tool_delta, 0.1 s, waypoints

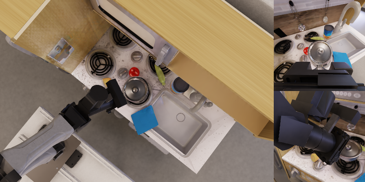R -67 868 47, 68 66 33, 44 0 -90, 16. Camera 951, 0 100 8, 100 0 0

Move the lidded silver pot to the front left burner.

R504499499500502500484
